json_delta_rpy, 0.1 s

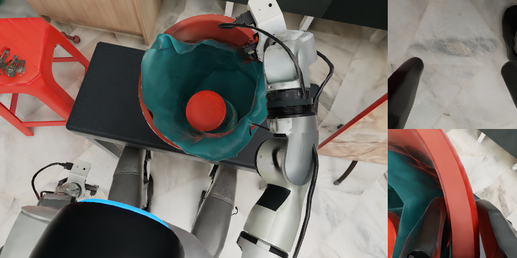R 454 -86 343, 53 31 -79, 64 -76 14, 24. L 89 323 -75, 25 21 -95, 3 -98 -21, 73. Camera 85 -55 845, 29 8 -95, 27 -96 0

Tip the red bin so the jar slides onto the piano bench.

{"right": {"position": {"x": 2.4, "y": 2.3, "z": 6.3}, "rotation": {"roll": -2.1, "pitch": -1.9, "yaw": 0.6}, "grip": 0.00}}
